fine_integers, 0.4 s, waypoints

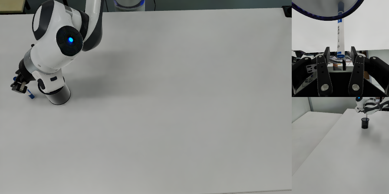R 676 -313 134, -6 -71 -70, 100 -8 0, 48. Camera 1066 116 852, -43 0 -90, -3 100 2
67644,-31331,13434,18312,16985,-7674,4793

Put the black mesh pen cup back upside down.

67198,-25243,15100,16719,16139,-8673,6910
